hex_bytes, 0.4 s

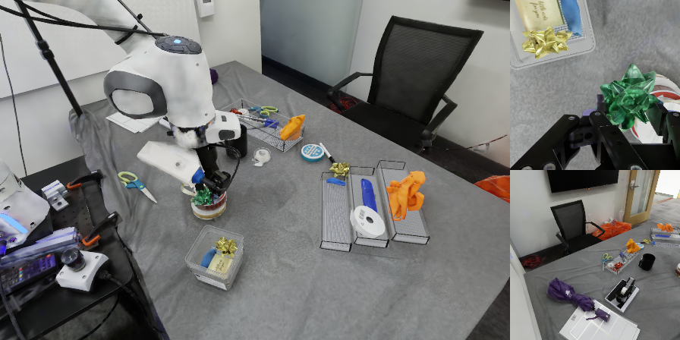R -134 481 446, -2 100 -1, -82 -1 58, 45. Camera 624, -3 67 74, 100 4 0

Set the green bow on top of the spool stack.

6529798688007EE648F21
